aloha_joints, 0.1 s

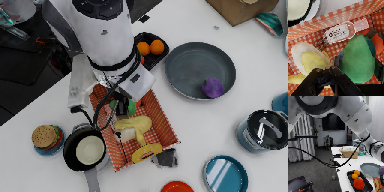R joints -31 37 0 -100 0 138 -49, 573 -338 77, 0 -1 -100, -33 95 -1, 57. Camera 692 -549 577, -12 45 -89, 97 23 -2
[-0.537, 0.653, 0.008, -1.748, -0.004, 2.413, -0.848, 0.65]

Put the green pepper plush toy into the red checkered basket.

[-0.535, 0.652, 0.006, -1.745, -0.010, 2.409, -0.845, 0.26]
